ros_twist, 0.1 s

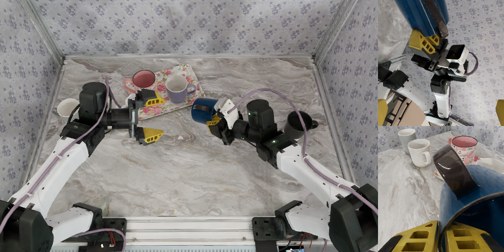R 284 -69 198, 47 78 -40, 85 -53 -4, 5. L 249 78 288, 16 -97 -20, 47 -10 87, 93. Camera -162 -1 958, 50 0 -87, 0 -100 0

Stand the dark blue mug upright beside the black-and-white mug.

right_twist: {linear: {x: 0.047, y: -0.119, z: -0.100}, angular: {x: -0.82, y: 0.30, z: -0.19}}
right_gripper: {position: 0.000}
left_twist: {linear: {x: 0.001, y: -0.005, z: -0.002}, angular: {x: -0.04, y: 0.02, z: -0.01}}
left_gripper: {position: 0.093}
